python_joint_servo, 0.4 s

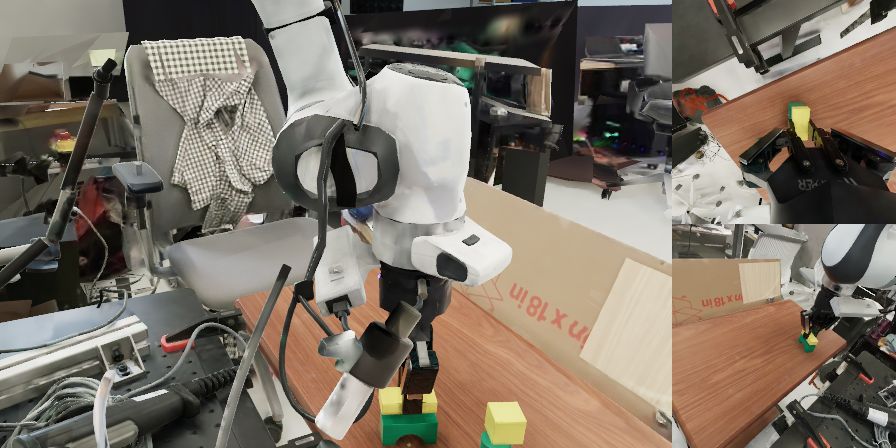R joints 8 28 -14 -136 22 164 -6, 484 -78 55, 0 0 -100, 33 94 0, 28. Camera 197 -553 479, 36 85 -38, 92 -39 0
arm.servo_j([0.146, 0.494, -0.248, -2.377, 0.386, 2.855, -0.104])
arm.gripper.move(0.028)

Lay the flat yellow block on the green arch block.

arm.servo_j([0.137, 0.520, -0.239, -2.364, 0.384, 2.869, -0.108])
arm.gripper.move(0.000)
